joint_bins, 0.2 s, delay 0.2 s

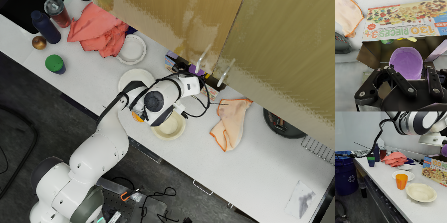R joints -10 15 -9 -114 5 174 -1, 726 -244 238, 67 -25 -70, 35 94 1, 59. Camera 295 -286 1460, 19 7 -98, 36 -93 0

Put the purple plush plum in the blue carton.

125 147 130 146 129 119 128 54
